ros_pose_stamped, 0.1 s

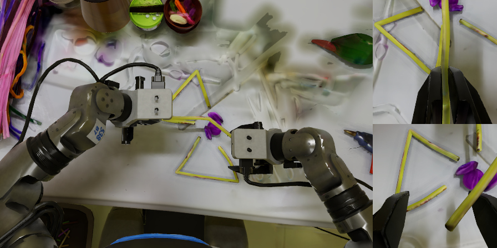R 191 -121 55, -2 64 -77, 100 0 -3, 59. L 255 26 74, -2 -55 -83, -100 1 2, 6. Camera 151 2 795, 12 -4 -99, 0 -100 4
right_pose: {position: {x: 0.1911, y: -0.1206, z: 0.0548}, orientation: {x: -0.670, y: -0.660, z: -0.231, w: 0.251}}
right_gripper: {position: 0.0586}
left_pose: {position: {x: 0.2552, y: 0.0260, z: 0.0741}, orientation: {x: 0.677, y: -0.677, z: 0.197, w: 0.213}}
left_gripper: {position: 0.0058}

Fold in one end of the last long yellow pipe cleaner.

right_pose: {position: {x: 0.1664, y: -0.0766, z: 0.0580}, orientation: {x: -0.664, y: -0.665, z: -0.235, w: 0.248}}
right_gripper: {position: 0.0595}
left_pose: {position: {x: 0.2552, y: 0.0260, z: 0.0741}, orientation: {x: 0.677, y: -0.676, z: 0.197, w: 0.213}}
left_gripper: {position: 0.0000}
